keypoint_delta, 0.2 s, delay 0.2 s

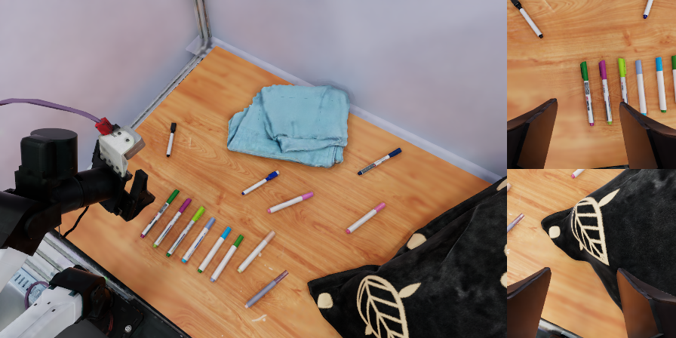R 219 532 -66, 13 57 81, 99 -2 -14, 70. L -231 600 247, 48 69 55, 77 -3 -64, 69. Camera 772, -1 90 43, 100 1 0

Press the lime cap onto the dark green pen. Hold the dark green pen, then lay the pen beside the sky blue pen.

R499495499498500498490505501 L500490502505494499510490506
